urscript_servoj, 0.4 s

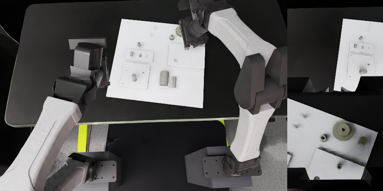R joints 13 122 102 -48 0 1, 448 -145 80, 37 8 -92, 21 -98 0, 33. L joints -17 66 53 -34 -12 -11, 295 188 160, 70 1 -71, -1 -100 -2, 25. Camera -8 54 786, 35 -1 -94, -4 -100 0
servoj([0.2297, 2.1215, 1.7750, -0.8349, 0.0023, 0.0174]) # right
rq_move(140) # right
servoj([-0.3023, 1.1536, 0.9265, -0.5871, -0.2141, -0.1992]) # left
rq_move(169) # left

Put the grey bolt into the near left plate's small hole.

servoj([0.2112, 2.1217, 1.7829, -0.8286, -0.0044, -0.0009]) # right
rq_move(142) # right
rq_move(168) # left
